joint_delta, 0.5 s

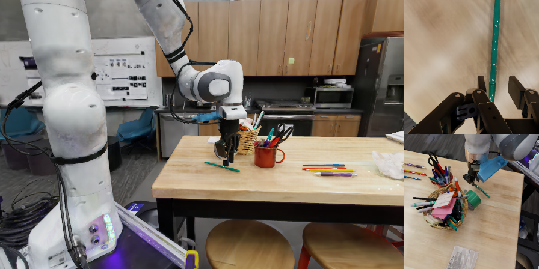R joints -20 -2 -1 -149 2 148 66, 411 -164 32, 1 0 -100, 100 2 1, 35. Camera -191 -515 323, 76 59 -26, 61 -79 -1

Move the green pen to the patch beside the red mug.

R501525501498505525494499
